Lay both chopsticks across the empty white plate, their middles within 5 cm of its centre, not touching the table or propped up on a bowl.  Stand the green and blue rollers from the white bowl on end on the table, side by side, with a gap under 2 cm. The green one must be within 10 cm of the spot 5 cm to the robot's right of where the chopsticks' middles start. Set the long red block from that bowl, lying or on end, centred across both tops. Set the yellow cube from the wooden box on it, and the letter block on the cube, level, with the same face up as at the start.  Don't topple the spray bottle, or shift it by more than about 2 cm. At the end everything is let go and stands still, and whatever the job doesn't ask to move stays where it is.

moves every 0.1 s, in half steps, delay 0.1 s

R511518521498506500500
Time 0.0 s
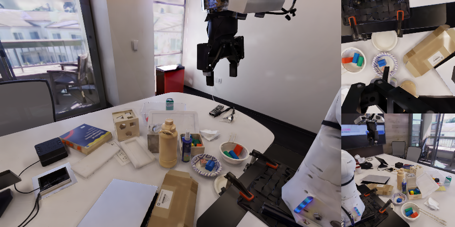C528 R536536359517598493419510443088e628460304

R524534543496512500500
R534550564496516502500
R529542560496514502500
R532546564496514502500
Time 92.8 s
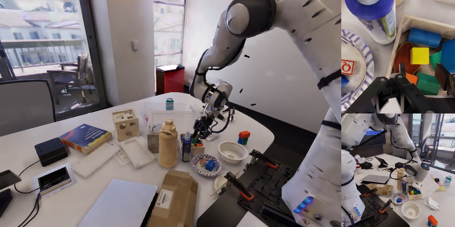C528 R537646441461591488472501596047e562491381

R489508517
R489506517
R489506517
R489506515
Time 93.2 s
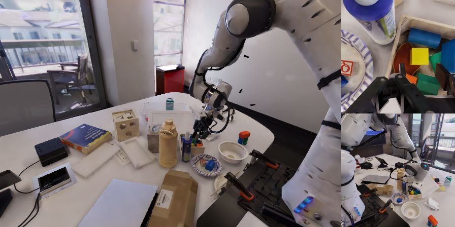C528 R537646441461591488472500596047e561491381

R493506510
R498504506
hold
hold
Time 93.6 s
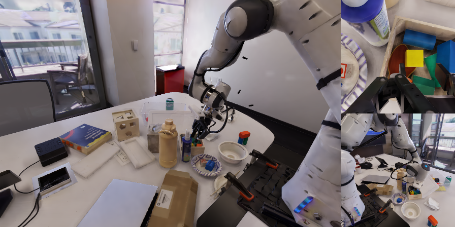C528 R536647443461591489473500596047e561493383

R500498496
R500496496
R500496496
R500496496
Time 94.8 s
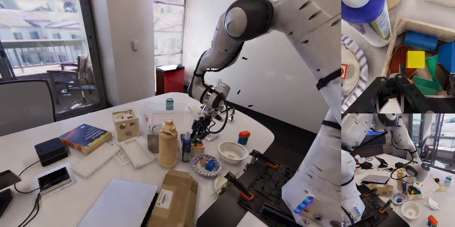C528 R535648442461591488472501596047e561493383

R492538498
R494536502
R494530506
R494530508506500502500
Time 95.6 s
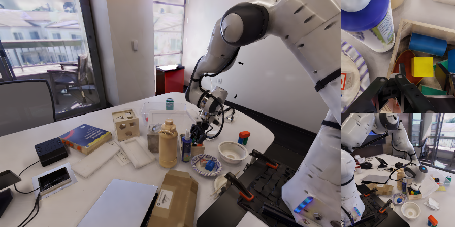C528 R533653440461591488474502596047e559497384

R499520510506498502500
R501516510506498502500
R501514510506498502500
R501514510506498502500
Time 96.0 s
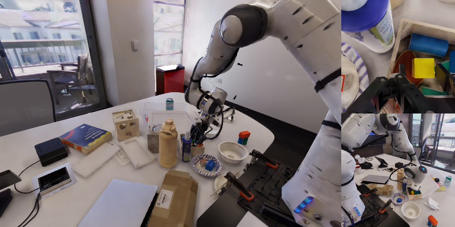C528 R532654440461591488473501596047e559498384

R501514510506498502500
R502512508
R502510506
R500504504
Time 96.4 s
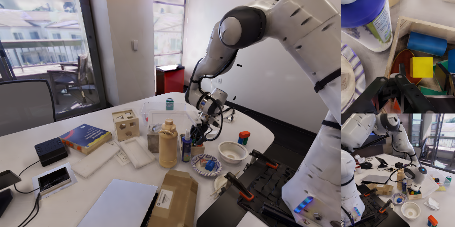C528 R533656441461591490473499596047e559499384

hold
hold
hold
hold
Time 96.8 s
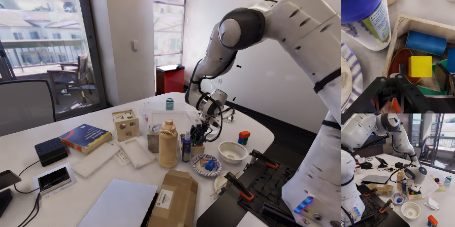C528 R532656441461591490473499596047e558499385

hold
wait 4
R502498496500500500460
R502498496500500500460
R502498496500500500460
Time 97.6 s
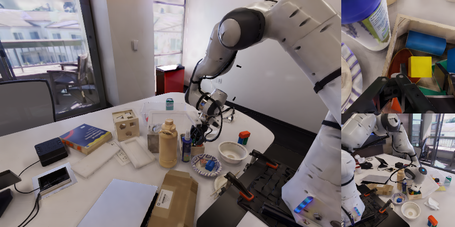C528 R532656441461591490473498596035e558499385

R502498496500500500465
R502498496500500500471
R502498496500500500471
R502498496500500500471
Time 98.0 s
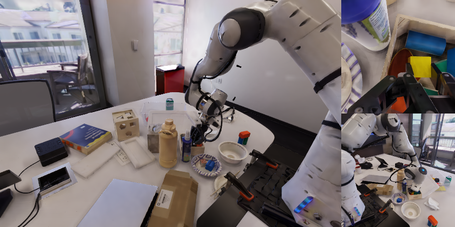C528 R532656441461591490473498596029e558499385

R502498496
R502498496
R502498496
hold
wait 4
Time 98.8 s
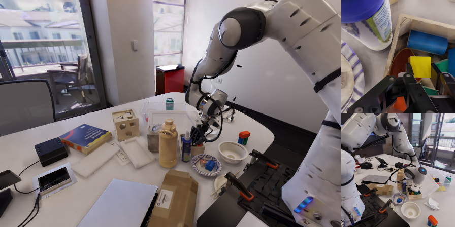C528 R533656441461591490473499596029e559499385

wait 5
R500476500
R504454498
R516416505
R529386510498498500490
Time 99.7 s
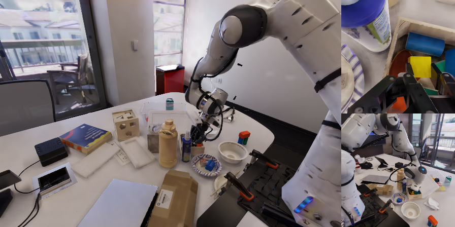C528 R532652441460591491472497596029e560495383

R551366517496498498490
R565360514492498500490
R579386508490498503490
R586416501490500503490
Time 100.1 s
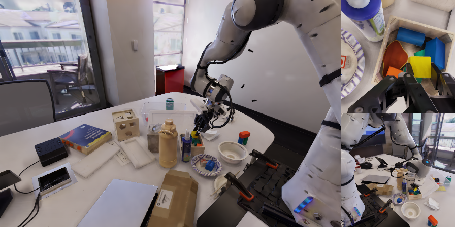C528 R541634447461592492470495595029e566485379

R590442499490500501490
R592466499490500501490
R592478503490498501490
R595484507490496503490
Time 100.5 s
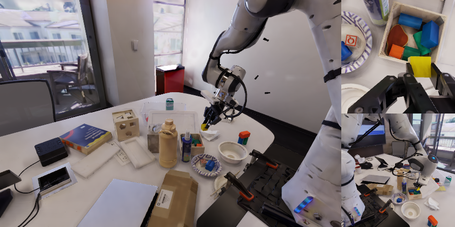C528 R553627449461592492471496596029e573479378

R568488504492496502490
R570490506494496502490
R574492506494496502490
R585492507494496502490
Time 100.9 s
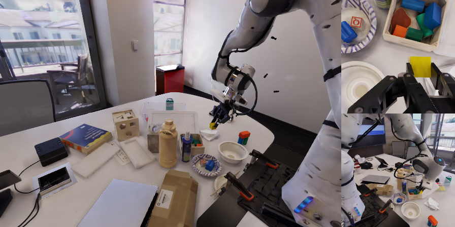C528 R565626450461591491471497596029e577478380

R566494506494496502490
R573496508494496502490
R577498508494496502490e533508524
R589500511494496502490e536512528
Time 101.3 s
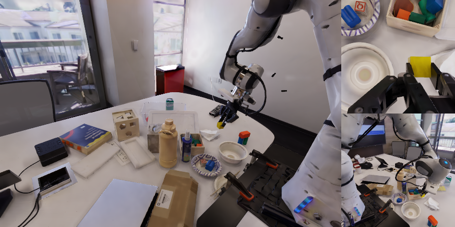C528 R577626452460591490470497595029e581478382

R569500510494496502490
R573502514494496502490
R577504518494496500490
R587506523494494500490
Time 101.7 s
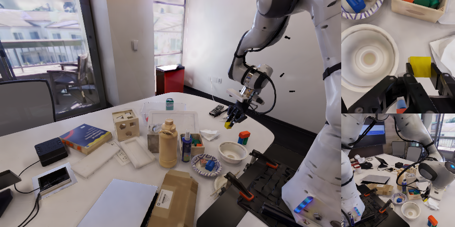C528 R587626452460591490471497596029e585478384

R571508520494494500490
R577516522492494500490
R581520521492494500490
R585524521492494498490
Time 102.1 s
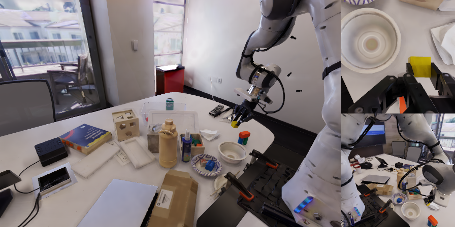C528 R598625454459591490470496595029e590479387

R577524520492494498490
R565530518492494498490
R553534515492494498490
R545536513492494498490
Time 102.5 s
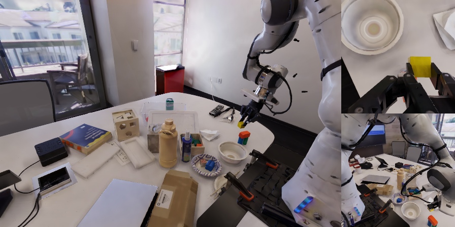C528 R608627456459591490470497595029e592482390

R539534512492494498490
R533532512492494500490
R529528512492496500490
R525526513492496500490
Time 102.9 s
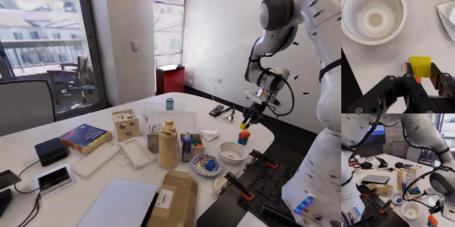C528 R612630456460591489469497595029e593485393

R525524513494496500490
R523524513494496500490
R519522511494496502490
R515518511494496502490
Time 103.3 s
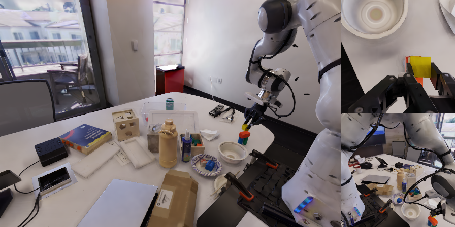C528 R614632457460591489468498595029e594487394

R511516509494496502490
R507514510494496502490
R505512510494496502490
R505512510494498502490
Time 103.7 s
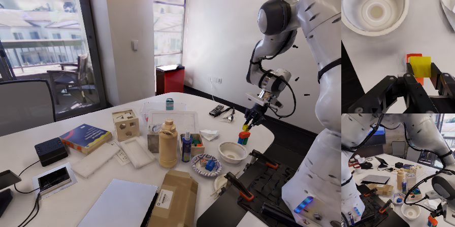C528 R615633457460591488468498595029e594488395

R508512508494498500490
R508510506
R506506502
hold
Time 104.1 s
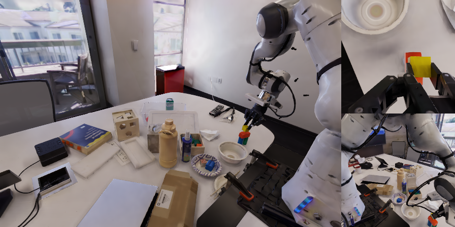C528 R616634458459590486467499594029e594490397

hold
R498494498
R498494498
R498494498
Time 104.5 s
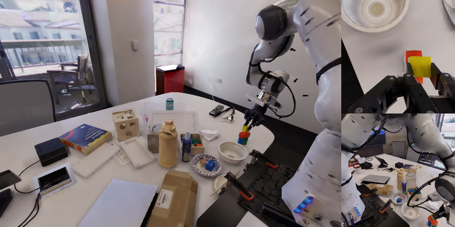C528 R616635458459590485466500594029e594491397

R498494498
R498494498
R498494498
R498494498
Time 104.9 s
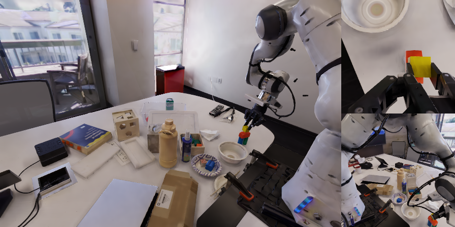C528 R616635458460590485467501594029e594491397

R496502498500498502490
R496508498500494502490
R498512498500494504490
R498516500500494504490
R500518502500494502490
R502520502
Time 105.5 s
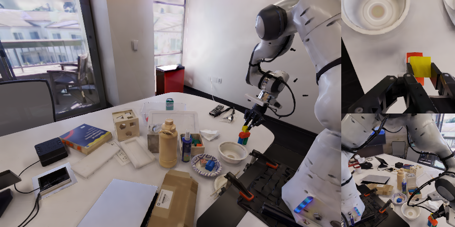C528 R615635457459590484466501594029e594491397

R504520504
R504520504
R504520504502496502532
R504518504502496502532
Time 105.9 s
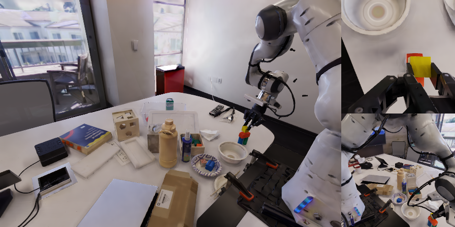C528 R615635457459590484466501594029e594491398

R506518504502496502532
R506516504502496502523
R504514504502498502515
R502508504502498502506
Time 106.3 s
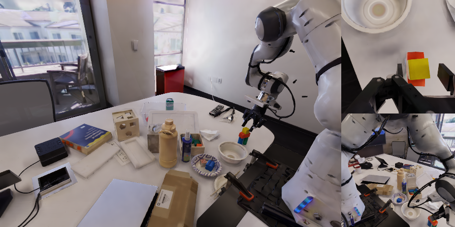C528 R616637457459590483465501594057e595492398

R498502504
R496498504
R494496502
R496496500
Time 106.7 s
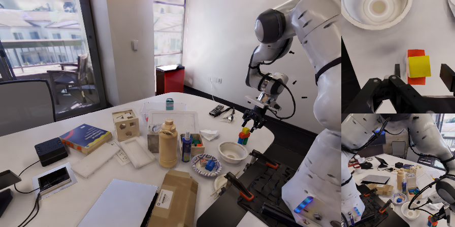C528 R616638458459590483464500593060e595493399

R498496498
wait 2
R504474500
R510450501
R489436487500502500500
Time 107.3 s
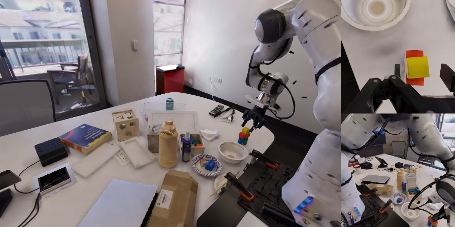C528 R616637458458589484464500593060e595492398

R468428468500504500500
R441444445498506498491
R422462426496508498491
R413478419496510496494
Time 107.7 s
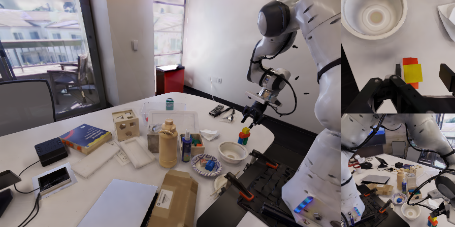C528 R612630457456588485465498594055e594488395

R434488434498510494500
R436494435500512494495
R434496438500514494494
R428498436500514496495
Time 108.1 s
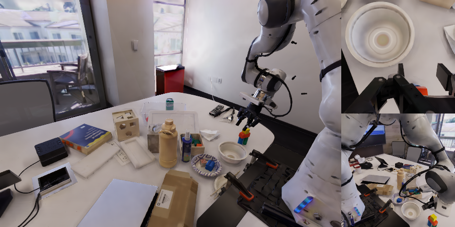C528 R599630447454588485467499594046e590482390

R441496445500512494500
R439498443502512494500
R437500443502514494500e496462458
R430502436502514496500e496462458
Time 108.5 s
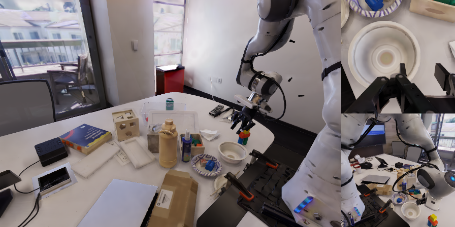C528 R590631442453587486470499595046e587479386

R445500443500512496500
R447502443500512494495
R445504443500512494495
R436508439500512494500
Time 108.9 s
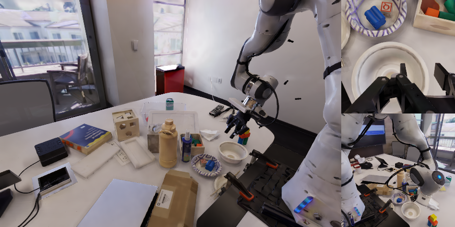C528 R580633435451587488473499596043e586477383

R449506445500510494500
R449510443502508494500
R447512443502508494500
R442516439502508494500
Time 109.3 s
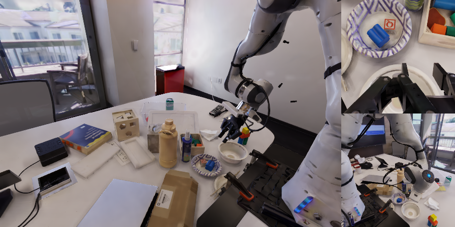C528 R569636428450586489478499598041e582477381

R457512446502506492500
R457516444502506492500
R455520444504506492500
R453526443504506494500
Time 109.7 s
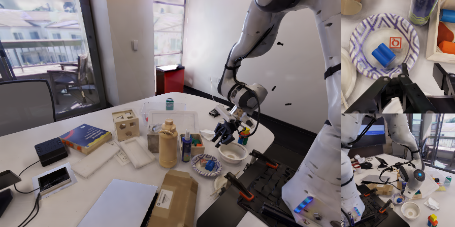C528 R557638421448585492482499598041e578477380

R463526446502504492500
R475534453499502490500
R486538463499502490500
R492540470501502490500
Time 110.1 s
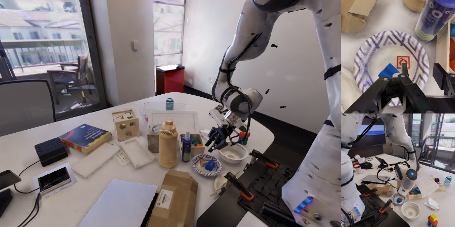C528 R549641415447585493484499599041e575478379

R497540476501502490500
R501536482501500490500
R503534486501500488500
R503530490501500488500
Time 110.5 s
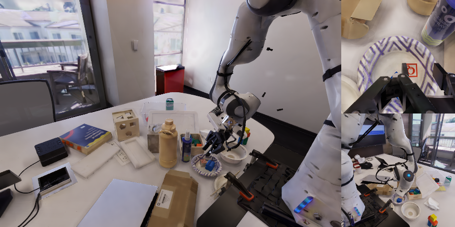C528 R546644412447584493486499599041e572480379

R503530490501500488500
R503528488501498490500
R505528488501498490500
R509524489501498490500
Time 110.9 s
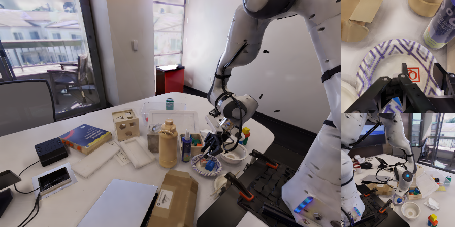C528 R544646411447584494486499599041e571482380

R514522491501500490500
R516518493501500488500
R516516493501500488500
R516514493501498488500
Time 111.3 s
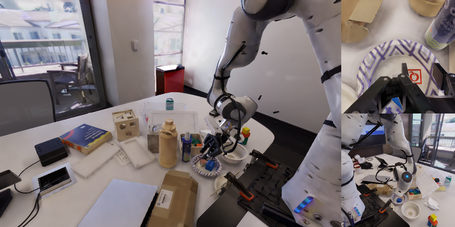C528 R543647411447584494487499599041e570483380

R516514493501498490500
R514512493500498492500
R510508495
R506504500
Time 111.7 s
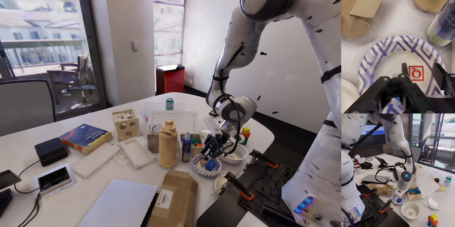C528 R545648410450586494486499599041e569483380

hold
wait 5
R498514498
R494526498
R494534498498500500500
